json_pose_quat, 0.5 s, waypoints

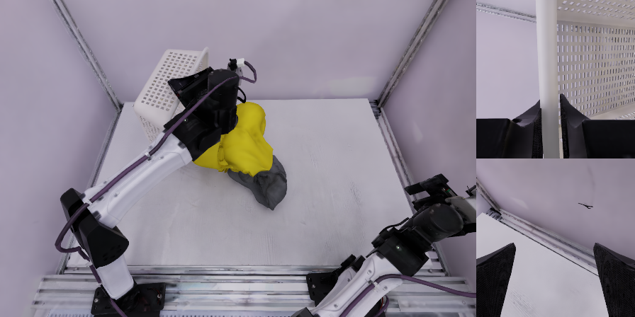R 157 -526 237, 55 -83 -4, -81 -53 -25, 88. L 413 113 413, 89 46 -6, 7 -26 -96, 12. Camera -90 -21 829, 55 -1 -83, -5 -100 -3
{"right": {"position": [0.157, -0.526, 0.237], "rotation": [0.247, 0.588, -0.418, 0.646], "gripper": 0.088}, "left": {"position": [0.413, 0.113, 0.413], "rotation": [0.533, -0.666, 0.293, -0.432], "gripper": 0.012}}

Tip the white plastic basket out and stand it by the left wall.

{"left": {"position": [0.423, 0.196, 0.432], "rotation": [0.506, -0.702, 0.137, -0.482], "gripper": 0.000}}
